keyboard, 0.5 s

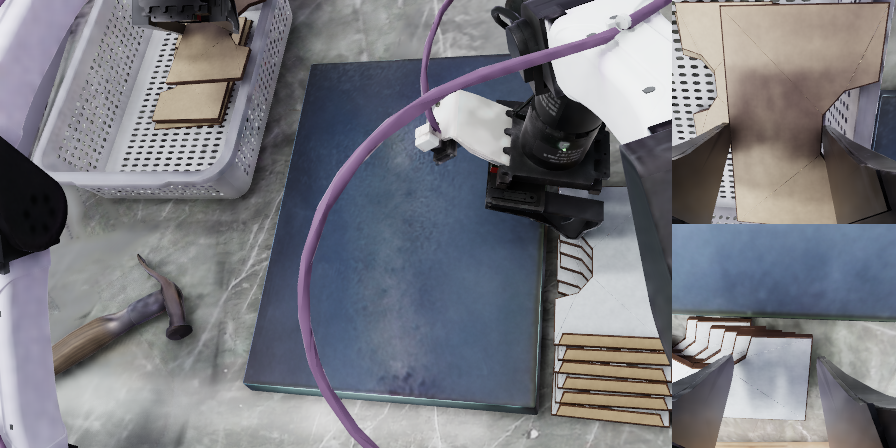R 28 664 361, -29 96 1, 15 3 99, 62. L -349 595 634, 3 85 53, 98 7 -17, 67. Camera 717, -26 84 47, 95 30 0

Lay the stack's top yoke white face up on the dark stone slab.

R> f12 s2 L> a60 f25 w13 x41
